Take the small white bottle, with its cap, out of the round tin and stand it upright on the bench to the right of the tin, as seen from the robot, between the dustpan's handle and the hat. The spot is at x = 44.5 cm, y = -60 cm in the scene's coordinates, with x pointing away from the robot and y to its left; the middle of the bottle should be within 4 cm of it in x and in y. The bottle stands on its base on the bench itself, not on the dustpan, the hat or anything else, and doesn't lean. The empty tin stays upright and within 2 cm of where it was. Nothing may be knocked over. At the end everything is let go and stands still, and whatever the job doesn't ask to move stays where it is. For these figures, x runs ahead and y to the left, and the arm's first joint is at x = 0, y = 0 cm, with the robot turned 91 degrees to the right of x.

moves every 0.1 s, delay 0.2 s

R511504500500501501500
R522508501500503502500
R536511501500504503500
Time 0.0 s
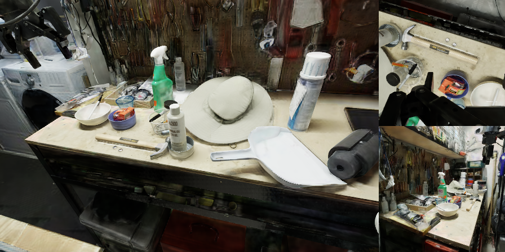C535 R412535370520598504402520502088e341468263

R547512503500505504500
R553511504499504504500
R556510505499504504500
R556510506499504504500
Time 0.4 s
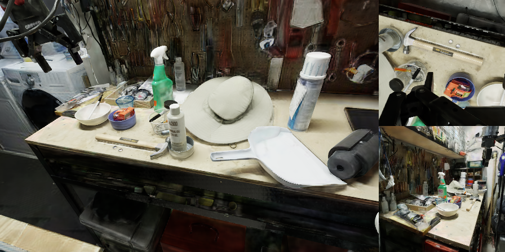C535 R423540369516599503402516508088e345466268

R556510506499505504500
R543506506499504503500
R543506506499503503500
R545506507500503503500
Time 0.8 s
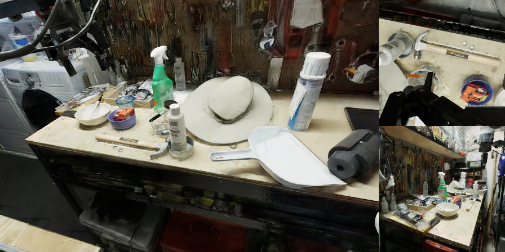C535 R436543370513599501402512513088e350463278

R550507507500504504500
R542506505500503503500
R545508505500503503500
R547509506500504504500
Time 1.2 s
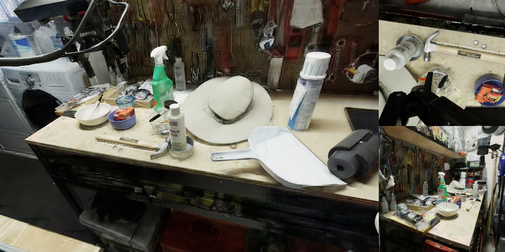C535 R446545370509600501402509516088e355462286

R552510506500504504500
R544507505500503503500
R545510505499503503500
R546512506499503503500
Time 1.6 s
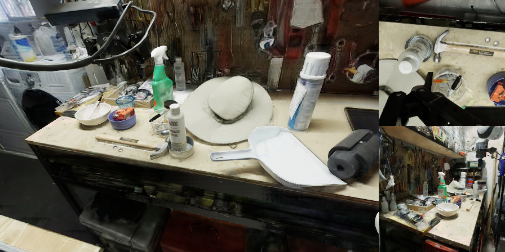C535 R457548370505600501402505521088e361462296

R548513506499504503500
R542511504499503503500
R538512503499502502500
R533511503499501502500
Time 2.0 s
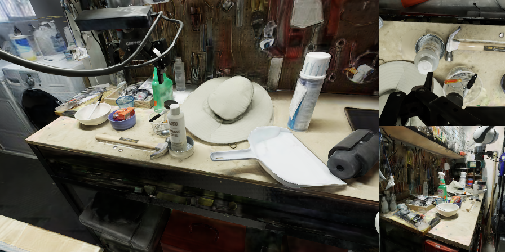C535 R469553371502600501403502525088e367464307

R528510503
R525508502499500502500
R522507502
R516504501
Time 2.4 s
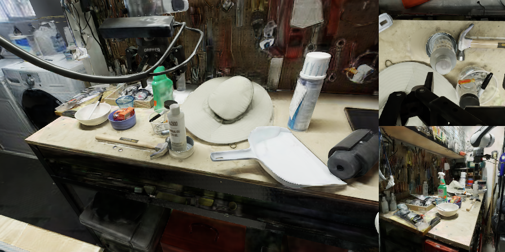C535 R475556372502600500404501527088e371466314

R513503501
R510503500
R510503500
R510504500
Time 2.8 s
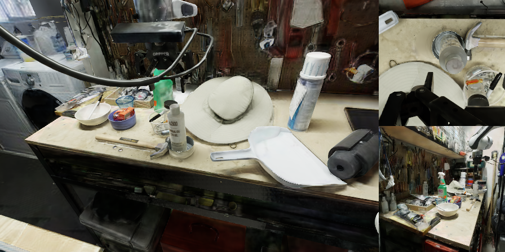C535 R479559372501600499404502527088e374467318

R510505500
R509503500
R507501500
R506499500
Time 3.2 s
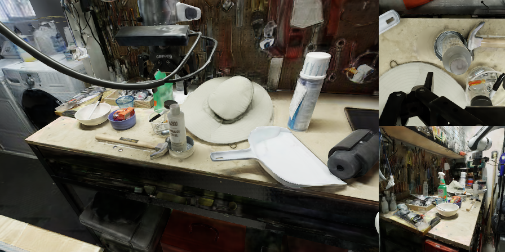C535 R480561372501600499404501527088e375468320

R505498501
R505498500
R504498500
R503498500
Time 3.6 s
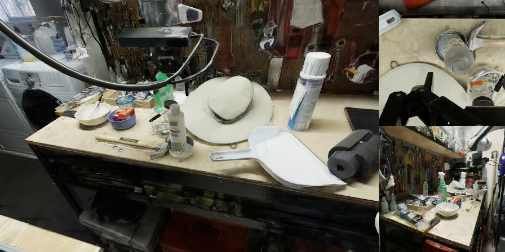C535 R481561372501600499404501527088e375469320

R502499500
hold
hold
hold
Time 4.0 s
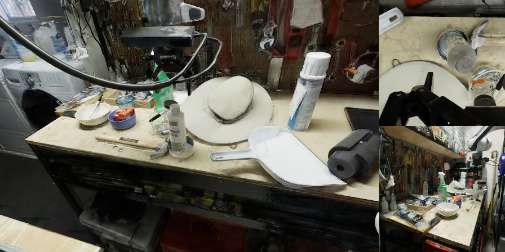C535 R482560372501600500403501526088e376469321

hold
hold
hold
R498509499
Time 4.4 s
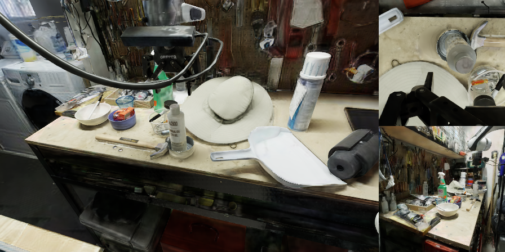C535 R482560372500600499403500526088e376470322

R498518497
R498531497
R499543498
R500547499
R501548500
R501541501
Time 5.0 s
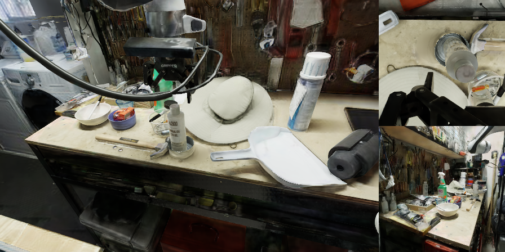C535 R481571371498600498404499526088e378471324

R500534501502501498500
R500523501502501498500
R500516501502500497500
R501509501502500497460
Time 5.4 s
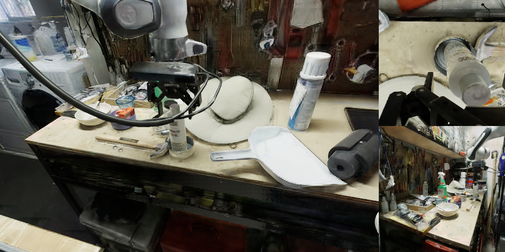C535 R481580371497600498404498527088e380473327

R500505501503500497460
R500503501503500497460
R499503500503500497460
R499503500502500498460
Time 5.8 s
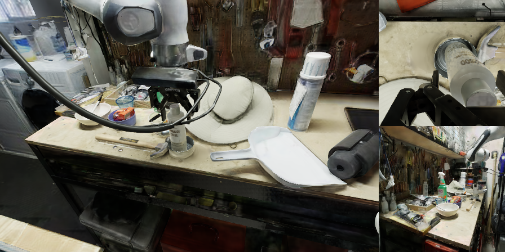C535 R482581371498600498404498527060e380474328

R498503501502500498460
R498503500502499498460
R498503500502500498460
R498503499501500499460
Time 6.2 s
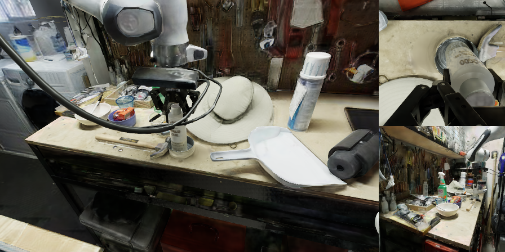C535 R482581372499600499404500527050e380473327

R498503499
R498502499
R499502499
R499502499
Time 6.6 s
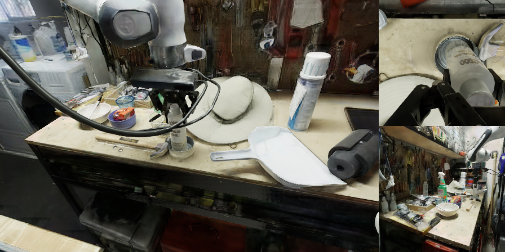C535 R482582372500600501404500527050e379472326

R499497499
R499491499
R500482500
R501473501
R501463501
R501454501
R501452500
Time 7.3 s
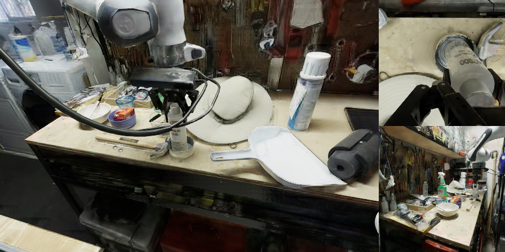C535 R482578373501600502404500527050e379472325

R501455498
R501466497497501501490
R501476496496502501490
R501484495496502501490
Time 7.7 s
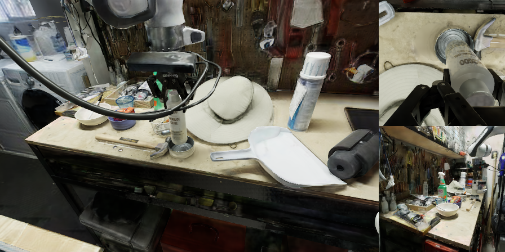C535 R482570373501600503403500525050e377470323

R501487495496502501490
R501488496496502501490
R501488496496502501490
R501489497497502501490
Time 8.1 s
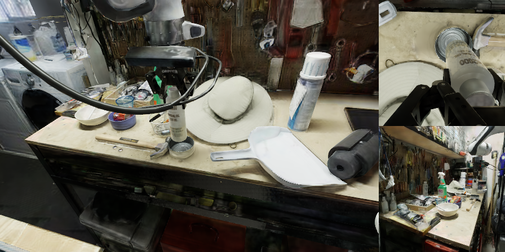C535 R482568373501600502403500525050e377470322

R501492498
R501496498
hold
hold
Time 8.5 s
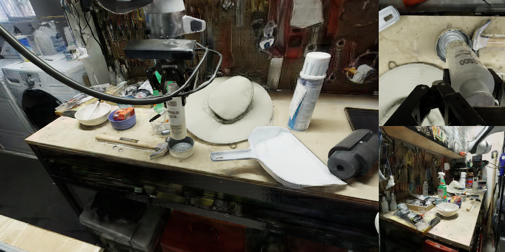C535 R482565372500600500404500527050e377470322

R500502501
R500502501
R500502501
R500502501
R500502501
hold
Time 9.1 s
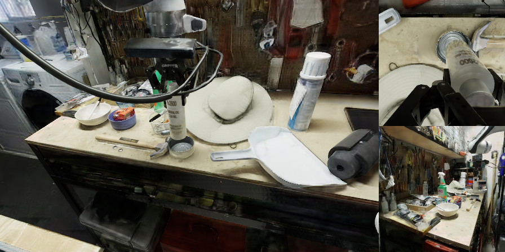C535 R482566372500600500404500527050e377470322

hold
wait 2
R511498499
R521497497
R532497496
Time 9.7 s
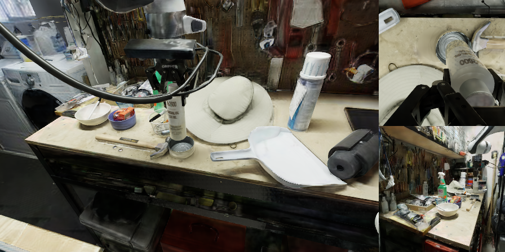C535 R483566372500600500404500527050e378471323

R539497495
R545499494
R550500494
R553501494501498502490
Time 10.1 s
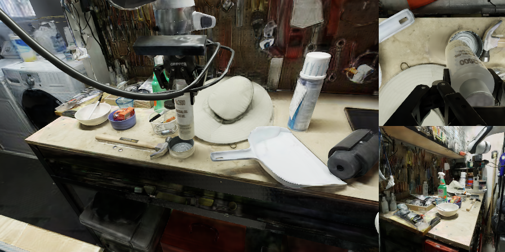C535 R493564369502600499404502529050e383474326

R554502496501498502490
R544503499501497502490
R544505500501497502490
R545507500502497502490
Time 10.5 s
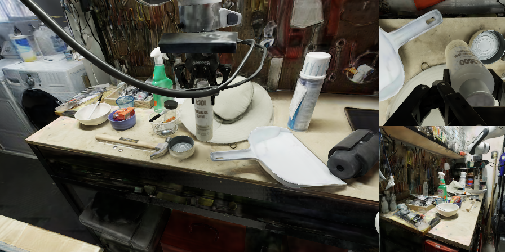C535 R506564366502600498404502529050e392482330

R535506502502498502490
R535512500503498502490
R533518500503498502490
R526525502503497502490
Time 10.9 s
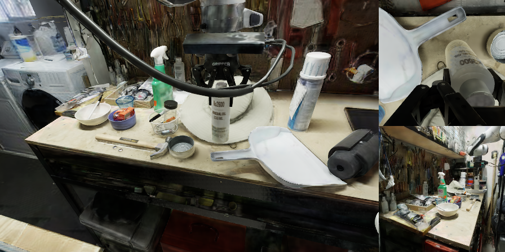C535 R515565365502600497404502529050e399489333

R519531502503497502490
R511525504503497502490
R507523505503498502490
R506519506504498501490
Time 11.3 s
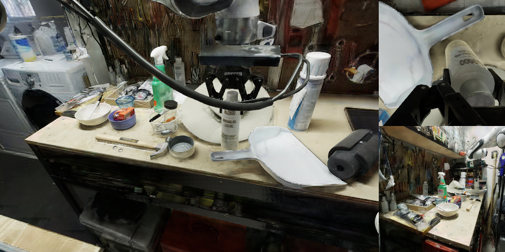C535 R520573364500600496404501528050e405496334

R506516505505498500490
R506515504505498500490
R506515503505499499490
R506514503505499499490
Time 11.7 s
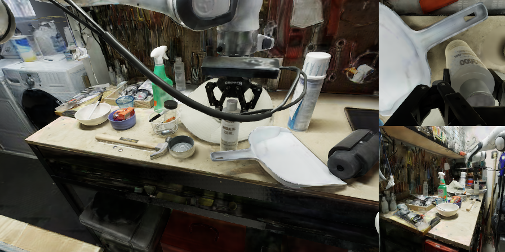C535 R520577364499600495404500528050e406498334

R505513503505499499490
R503513503505499500490
R502514502506499500490
R502512502506499500490
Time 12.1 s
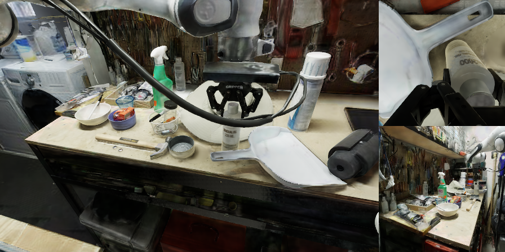C535 R521580365500600495404501528050e407499335

R502511502506499500490
R502510502505498500490
R502508502505498500490
R502507502505498500490
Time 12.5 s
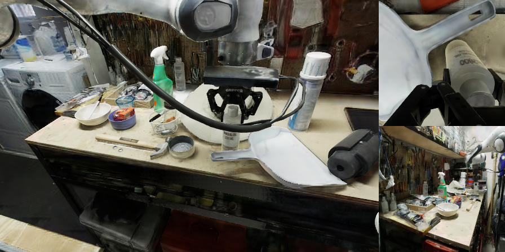C535 R521581364500600495404501528050e407499335

R502506502505499500490
R502505502505499500490
R502505502505499500490
R501505502504499500490
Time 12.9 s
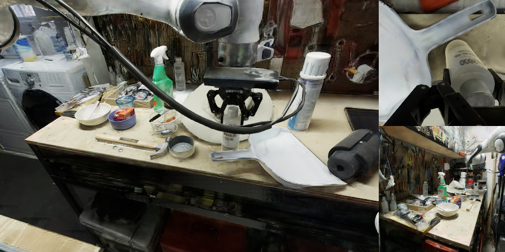C535 R522582364499600497404500527050e407500334

R500505502
R499505503
R499505503501500499538
R498505503501500500538
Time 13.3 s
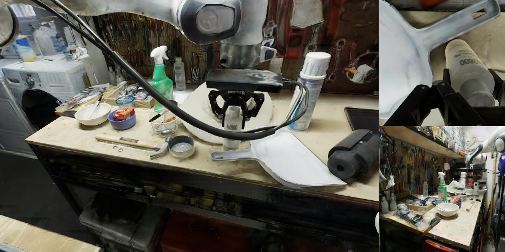C535 R522582364499600499404500527050e408499334

R498505502501500500538
R497503500500500500530
R498499499499500500520
R499496499499500500511
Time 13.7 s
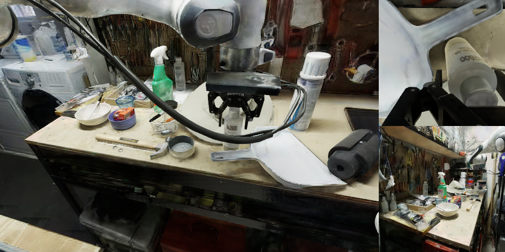C535 R522584365500600500404500527077e408499334

R498495499
R498495499
R498496499
R498497499
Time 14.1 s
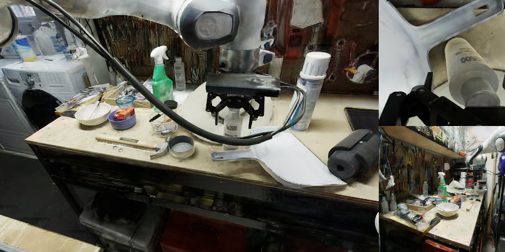C535 R522584365500600501404500527088e408499334

R498499498
R498500497
R498500497
R498501497
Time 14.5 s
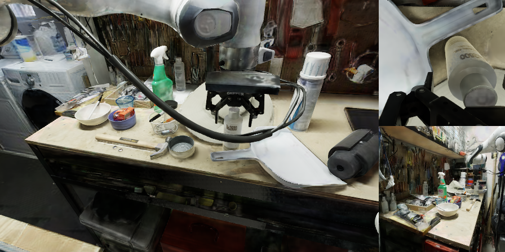C535 R522583366501600501404500526088e407499334

R498490498
R498479498
R499461499
R500447500
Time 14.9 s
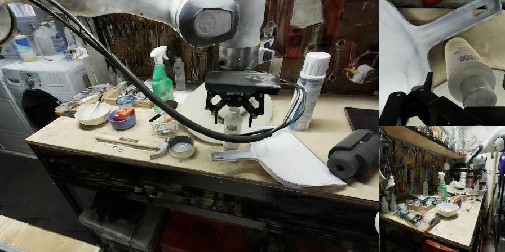C535 R522582365500600500404500527088e407498333

R500439500
R499436499
R497446497
R496455496
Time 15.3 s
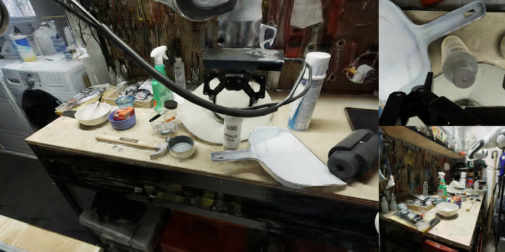C535 R520564365500600500403500525088e405494331

R498474497
R501487498
R503497499
R504501500
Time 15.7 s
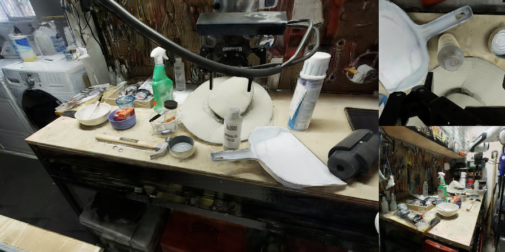C535 R518555364500600501403500525088e403491330

R505501500
R505501500
R505501501
R505501502
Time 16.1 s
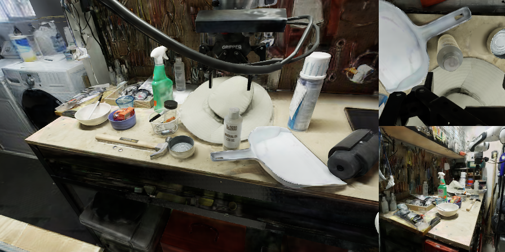C535 R518555363500600500403500526088e403491330

R505501502
R504501502
R502500501
hold
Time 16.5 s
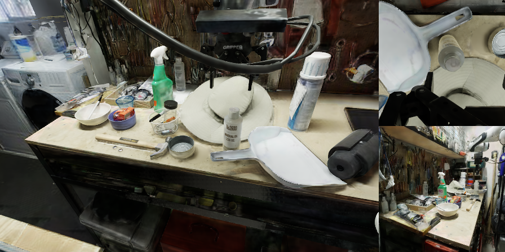C535 R519555364500600500404500527088e404492330

hold
hold
hold
hold
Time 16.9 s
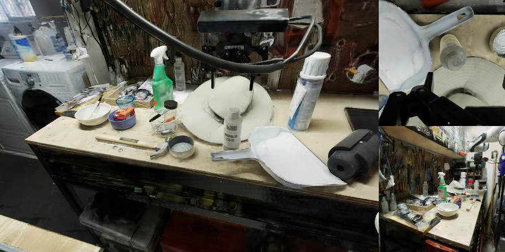C535 R519555364500600499404500527088e405493330

hold
hold
hold
hold
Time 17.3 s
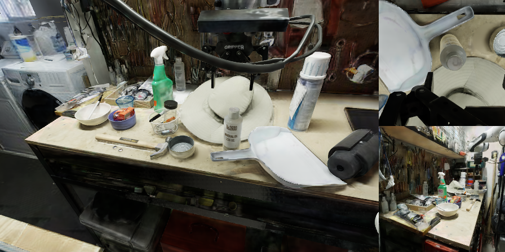C535 R519555364500600499404500527088e405493330

hold
hold
hold
hold
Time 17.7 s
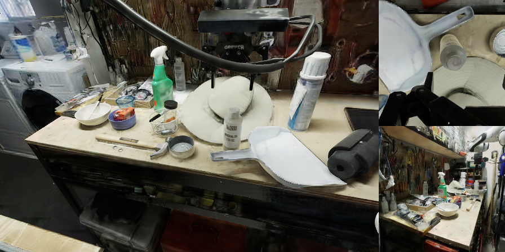C535 R519555364500600499404500527088e405493330

hold
hold
hold
hold
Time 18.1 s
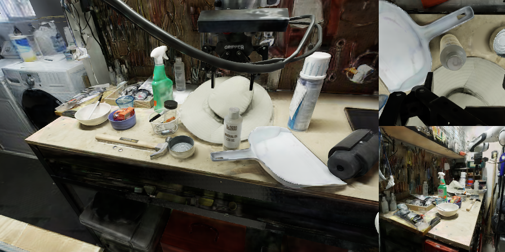C535 R519555364500600499404500527088e405493330

done
